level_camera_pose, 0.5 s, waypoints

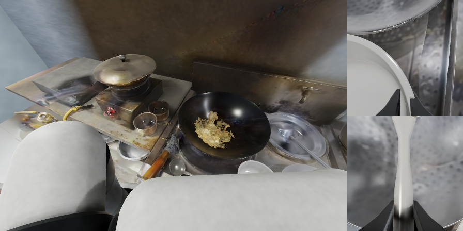R 544 548 0, 0 87 49, 100 -5 8, 16. L 313 566 105, 67 73 -9, -26 12 -96, 7. Base. Camera 678, -2 73 68, 100 3 0
R636637250500587549600495508016 L578642276567573491474512404007 B500500500

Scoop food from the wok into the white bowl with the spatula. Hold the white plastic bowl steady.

R636637250500587549600495508000 L576640275566574488471512405000
